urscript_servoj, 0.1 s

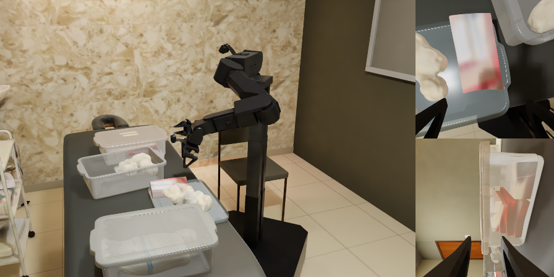R joints -3 8 35 -81 -99 10 14, 510 43 112, 69 73 -1, 0 0 -100, 37. L joints -68 -38 44 117 69 17 -47, 198 529 154, 36 15 -92, 52 -85 6, 99. Torso joints 0. Base. Camera -543 1943 845, 38 -86 -34, -92 -40 0
servoj([-0.0547, 0.1432, 0.6065, -1.4195, -1.7193, 0.1814, 0.2368]) # right
rq_move(161) # right
servoj([-1.1815, -0.6705, 0.7652, 2.0437, 1.1973, 0.2986, -0.8238]) # left
rq_move(4) # left
set_torso([0.000])
set_base([0.000, 0.000, 0.0000])

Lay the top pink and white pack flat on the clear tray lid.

halt
